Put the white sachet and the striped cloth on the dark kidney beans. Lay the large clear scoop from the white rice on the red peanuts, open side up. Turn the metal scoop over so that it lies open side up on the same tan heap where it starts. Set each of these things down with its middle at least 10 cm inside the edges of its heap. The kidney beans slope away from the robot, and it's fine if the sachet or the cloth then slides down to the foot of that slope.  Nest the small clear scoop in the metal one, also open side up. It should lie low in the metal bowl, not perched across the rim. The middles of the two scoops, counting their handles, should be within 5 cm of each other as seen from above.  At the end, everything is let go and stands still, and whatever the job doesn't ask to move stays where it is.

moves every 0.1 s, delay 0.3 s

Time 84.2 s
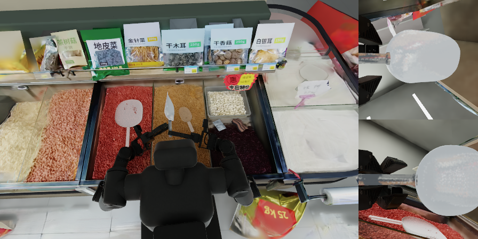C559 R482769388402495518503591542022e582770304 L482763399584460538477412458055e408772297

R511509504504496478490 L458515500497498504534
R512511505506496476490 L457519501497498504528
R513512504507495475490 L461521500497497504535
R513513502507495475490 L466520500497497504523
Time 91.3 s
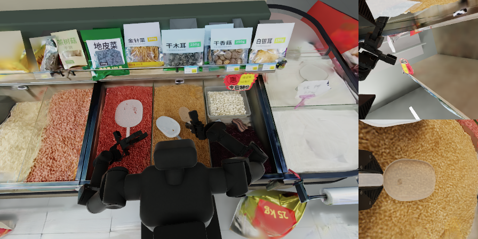C559 R514814431471573561591501541022e595754337 L450776396585471544488408462108e394765293

R482463483497488501490
R473467474496484501490
R465469469495483500490
R461468468495482500490
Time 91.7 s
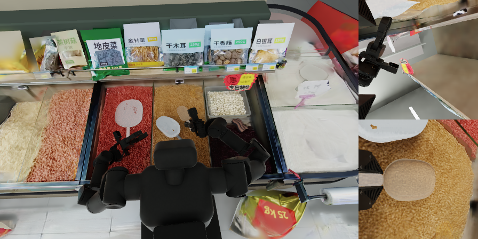C559 R511803427467576557588502548022e596750340 L450776396585471544488408462108e394765293

R461471473497485500490e479498520
R467476478498488499490e478499518
R476491485498492500490
R486503493500496500490
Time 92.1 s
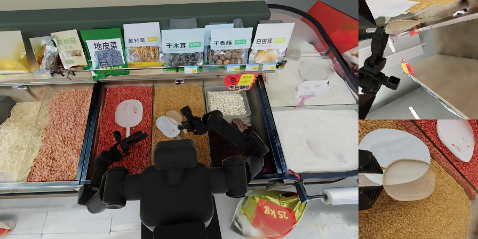C559 R498792413456580541574506567022e593747347 L450776396585471544488408462108e394765293

R495507496
R497503496
hold
hold
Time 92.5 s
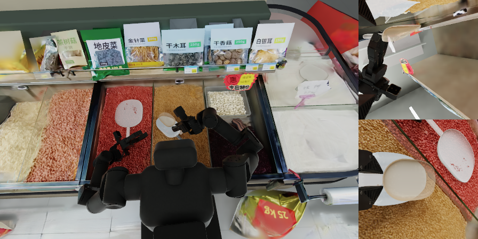C559 R490789409453581536567506574022e587747351 L450776396585471544488408462108e394765293

R499506499
R499513499499500501490
R500520498
R502522499
R502521498498499500490
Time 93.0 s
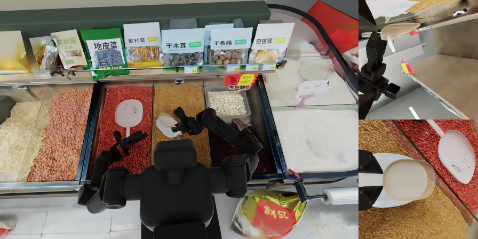C559 R489791408452580536567507574022e587748351 L450776396585471544488408462108e394765293

R502519498
R502515500
R501513498
R501507499500500500514
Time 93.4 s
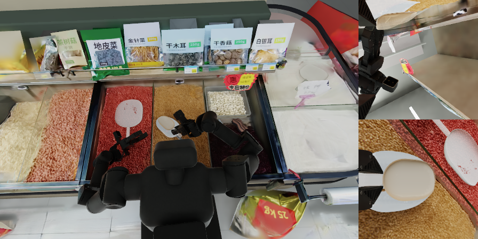C559 R489798408451580534566508575022e588749349 L450776396585471544488408462108e394765293

R502503499500501499514
R502500500500501500512
R500500498499500500505
hold
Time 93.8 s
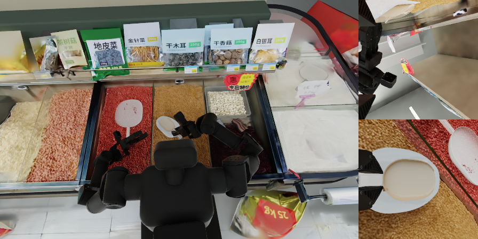C559 R489802408452581534566508574026e588750347 L450776396585471544488408462108e394765293

hold
hold
hold
R504492498
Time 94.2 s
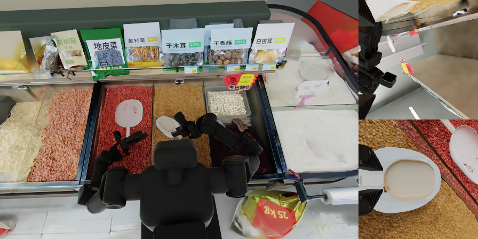C559 R489803408452581534567508574034e588750347 L450776396585471544488408462108e394765293

R509485496
R520479497
R529477498
R544480501502501500526
R554483503502501500526
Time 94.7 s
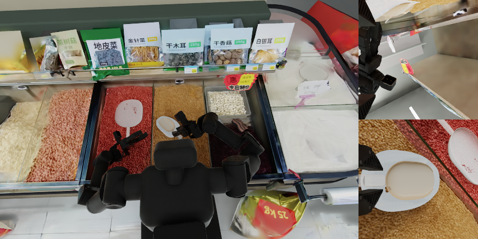C559 R492798406452581533566509574034e591748347 L450776396585471544488408462108e394765293

R562486504501501499540
R564486505501501499540
R556487504502502498540
R547487502501502498531e528470477
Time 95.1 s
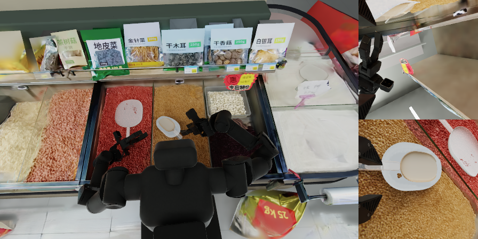C559 R509790406451580534566509574057e605740341 L450776396585471544488408462108e394765293

R531489498500501499518e518478483
R523491500501501499508
R510496498
R505500499
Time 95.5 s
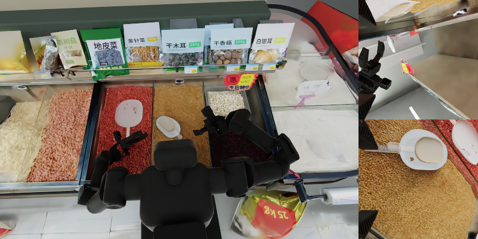C559 R529784407452580536568507573103e619727332 L450776396585471544488408462108e394765293

hold
hold
hold
hold
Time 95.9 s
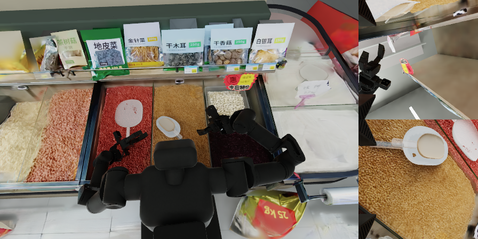C559 R533783407453580537568507573108e621723329 L450776396585471544488408462108e394765293

hold
hold
hold
hold
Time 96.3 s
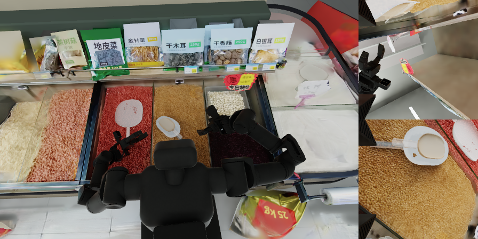C559 R533783407453580537568506573108e622723329 L450776396585471544488408462108e394765293

hold
hold
hold
hold
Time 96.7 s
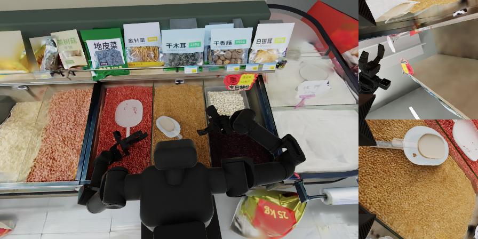C559 R533783407453580537568506573108e622723329 L450776396585471544488408462108e394765293

hold
hold
hold
hold
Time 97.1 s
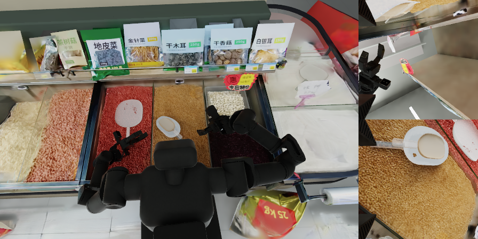C559 R533783407453580537568506573108e622723329 L450776396585471544488408462108e394765293

done
